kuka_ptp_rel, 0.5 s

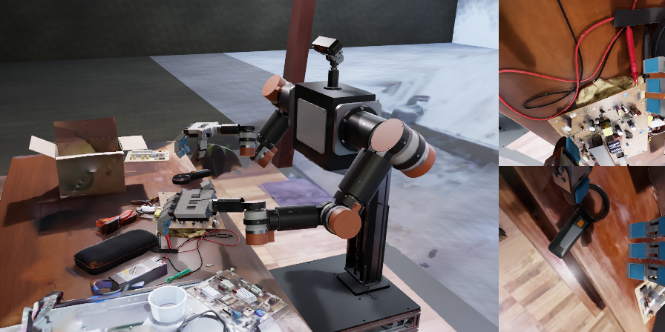R joints 128 -86 30 99 -54 -108 -116, 518 -432 108, 0 0 -100, -32 95 0, 82, tips -101 -51 144, -127 -151 145, -99 -168 142, -70 -181 139. L joints -127 -86 -75 55 -84 -34 -134, 653 128 81, -37 -33 -87, 93 -19 -32, 125, tips -103 41 146, -145 186 137, -116 205 135, -85 217 135. Torso joints 493. Base. Head 0 40. Camera 1058 1641 838, -34 -87 -34, -93 37 0

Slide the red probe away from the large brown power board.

R: GRIP(84.1)
L: PTP_REL {A1 0.98, A2 -1.22, A3 -1.66, A4 -2.73, A5 -3.02, A6 -0.23, A7 5.79}
L: GRIP(124.4)
